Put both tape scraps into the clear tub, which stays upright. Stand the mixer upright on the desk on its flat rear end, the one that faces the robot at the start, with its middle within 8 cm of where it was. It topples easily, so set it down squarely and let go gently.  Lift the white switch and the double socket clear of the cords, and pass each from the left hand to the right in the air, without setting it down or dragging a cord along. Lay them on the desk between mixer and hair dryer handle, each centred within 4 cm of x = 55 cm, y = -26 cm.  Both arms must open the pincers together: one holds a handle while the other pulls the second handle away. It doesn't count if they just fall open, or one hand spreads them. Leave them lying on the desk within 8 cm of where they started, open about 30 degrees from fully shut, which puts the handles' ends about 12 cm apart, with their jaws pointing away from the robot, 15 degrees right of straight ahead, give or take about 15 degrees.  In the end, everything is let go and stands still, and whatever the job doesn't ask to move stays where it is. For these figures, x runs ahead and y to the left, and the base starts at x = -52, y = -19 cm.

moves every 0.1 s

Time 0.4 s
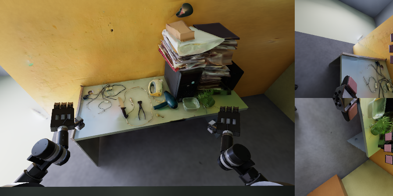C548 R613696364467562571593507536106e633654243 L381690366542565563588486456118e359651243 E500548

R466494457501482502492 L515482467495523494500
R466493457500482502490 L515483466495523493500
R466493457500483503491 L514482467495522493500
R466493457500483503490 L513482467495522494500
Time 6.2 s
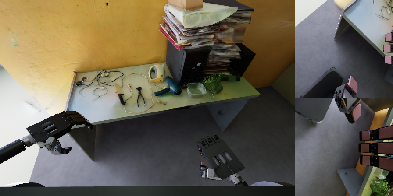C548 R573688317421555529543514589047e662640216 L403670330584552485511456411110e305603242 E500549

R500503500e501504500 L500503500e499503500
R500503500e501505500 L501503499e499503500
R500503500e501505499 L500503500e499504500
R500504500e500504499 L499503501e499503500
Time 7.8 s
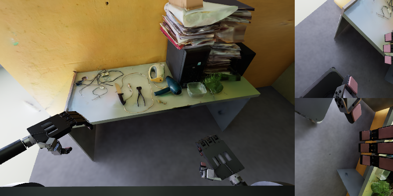C548 R573687314422554530544514589047e661638212 L404669328584552484510456411110e305602242 E500549

B509504493
B514505490
B518507488
B520508486
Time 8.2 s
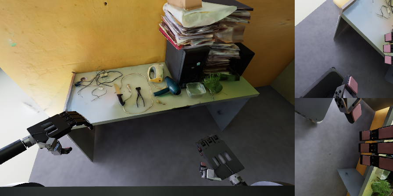C549 R570688312422555531544514588047e657639210 L401669328584552483510456411110e301602242 E500549

B521509485
B521509485
B521509485
B521509485
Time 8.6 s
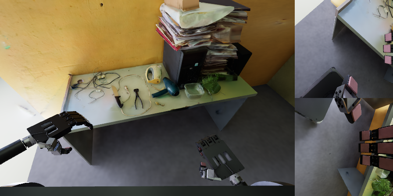C548 R570690318422555530544514589047e659642217 L401672333584552484510456411110e302605246 E500549

B521509485
B521509484
B522509484
B522510484
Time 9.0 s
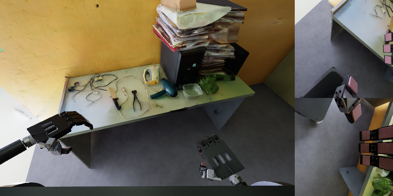C549 R569689315422555530544514589047e657640213 L399671329584552484510456411110e300604242 E500549

B522510485
B521510485
B521510484
B521509485
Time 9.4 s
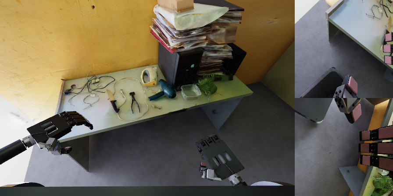C548 R572687315422555530544514589047e659639213 L403669331584552484510456411110e303602245 E500549

B521509484
B521509484
B521509484
B521509484
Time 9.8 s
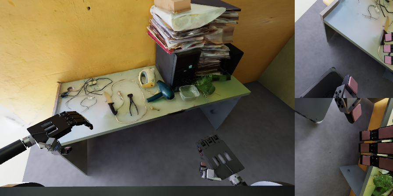C549 R572690312422555530544514589047e660641211 L403672327584552484510456411110e303604240 E500549

B521509484
B521510485
B521510485
B521510485
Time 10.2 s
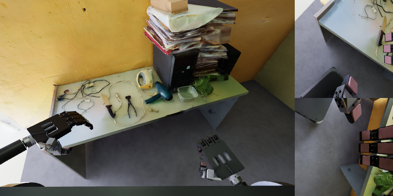C549 R572691311422555530544514589047e660642209 L402673325584552484510456411110e303606238 E500549

B522510484
B522509484
B522509484
B521509484
